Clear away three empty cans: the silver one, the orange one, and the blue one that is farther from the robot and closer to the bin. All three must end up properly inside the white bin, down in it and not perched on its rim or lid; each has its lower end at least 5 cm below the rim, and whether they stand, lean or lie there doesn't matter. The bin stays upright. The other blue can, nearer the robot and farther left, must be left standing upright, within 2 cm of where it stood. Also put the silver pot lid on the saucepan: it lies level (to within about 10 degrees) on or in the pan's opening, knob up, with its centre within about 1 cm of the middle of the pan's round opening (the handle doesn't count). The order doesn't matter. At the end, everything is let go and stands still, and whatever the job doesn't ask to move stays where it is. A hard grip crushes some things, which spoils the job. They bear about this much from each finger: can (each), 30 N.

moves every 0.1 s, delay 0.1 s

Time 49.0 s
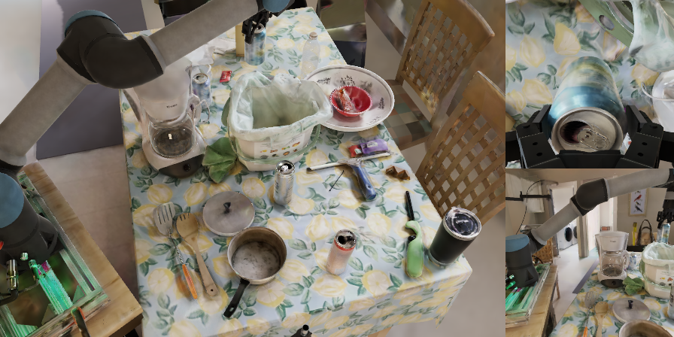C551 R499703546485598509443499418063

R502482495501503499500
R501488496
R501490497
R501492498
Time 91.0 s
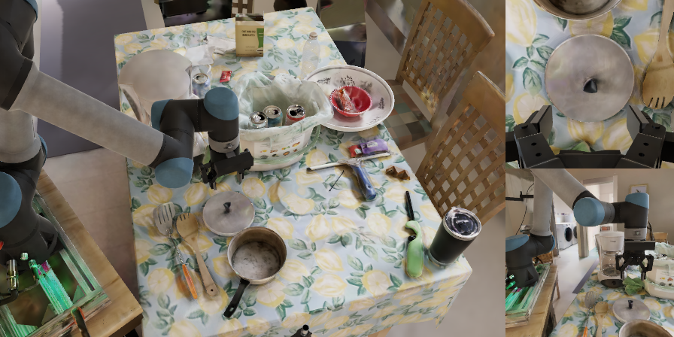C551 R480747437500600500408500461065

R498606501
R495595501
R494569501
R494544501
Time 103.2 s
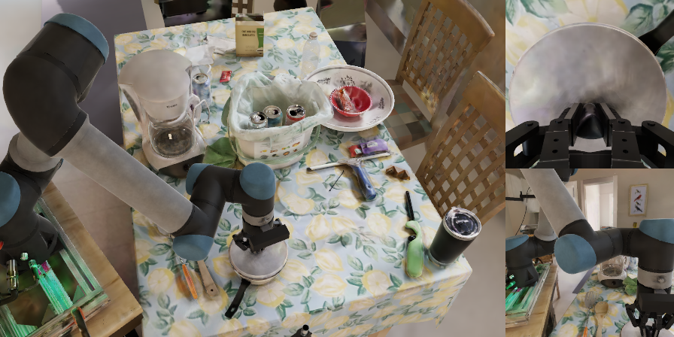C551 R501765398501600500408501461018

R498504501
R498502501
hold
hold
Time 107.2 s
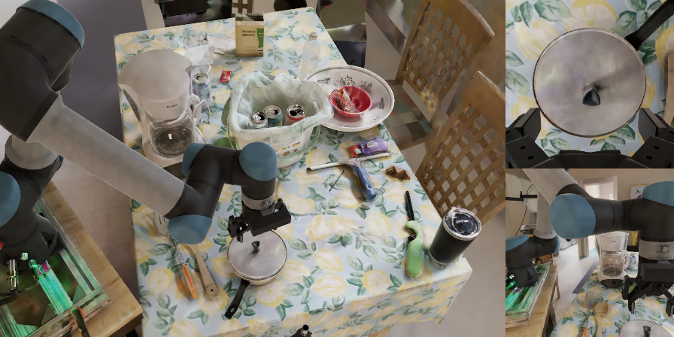C551 R500748399500600500408500461085

hold
hold
hold
hold
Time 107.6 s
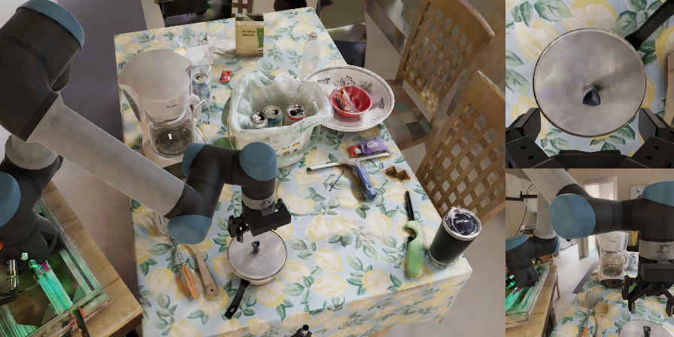C551 R500748399500600500408500461085

done
